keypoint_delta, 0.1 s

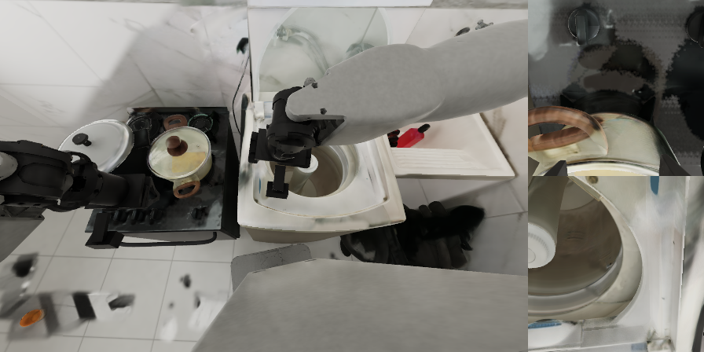R 37 372 225, -1 95 31, -99 -5 11, 88. L -283 397 124, 2 99 17, -100 3 -3, 44. Base. Head -12 66. Camera 555, 1 91 42, 100 -1 0

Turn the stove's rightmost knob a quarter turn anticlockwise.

R508500504505500494497501501 L501522485498499502498500501 B500500500
